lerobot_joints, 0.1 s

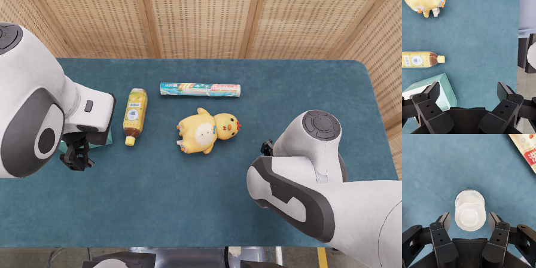R joints 2 -9 6 -164 2 155 14, 354 -208 108, 0 0 -100, -81 -59 0, 58. L joints 0 -40 0 -153 1 112 46, 328 253 312, -2 2 -100, -100 2 2, 85. Camera 148 2 867, 37 2 -93, 7 -100 1
{"right_j1.pos": 1.6, "right_j2.pos": -9.4, "right_j3.pos": 5.6, "right_j4.pos": -164.1, "right_j5.pos": 2.2, "right_j6.pos": 154.9, "right_j7.pos": 13.8, "right_grip.pos": 68, "left_j1.pos": 0.4, "left_j2.pos": -40.1, "left_j3.pos": -0.2, "left_j4.pos": -153.4, "left_j5.pos": 0.9, "left_j6.pos": 112.1, "left_j7.pos": 46.0, "left_grip.pos": 100}

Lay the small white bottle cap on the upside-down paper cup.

{"right_j1.pos": 2.0, "right_j2.pos": -18.2, "right_j3.pos": 5.3, "right_j4.pos": -163.3, "right_j5.pos": 2.9, "right_j6.pos": 145.2, "right_j7.pos": 13.3, "right_grip.pos": 100, "left_j1.pos": 0.4, "left_j2.pos": -40.1, "left_j3.pos": -0.2, "left_j4.pos": -153.4, "left_j5.pos": 0.9, "left_j6.pos": 112.1, "left_j7.pos": 46.0, "left_grip.pos": 100}
